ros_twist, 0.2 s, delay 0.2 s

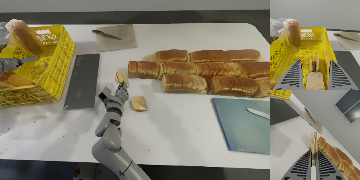R 625 -150 125, 91 -5 -40, 26 -70 66, 13. L 709 398 241, 80 10 -59, 12 -99 0, 93. Camera 226 -250 721, 51 4 -86, 3 -100 -3

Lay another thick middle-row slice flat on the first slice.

right_twist: {linear: {x: -0.090, y: -0.095, z: -0.030}, angular: {x: -0.71, y: -0.09, z: 0.15}}
right_gripper: {position: 0.012}
left_twist: {linear: {x: 0.000, y: 0.000, z: 0.000}, angular: {x: 0.00, y: 0.00, z: 0.00}}
left_gripper: {position: 0.095}
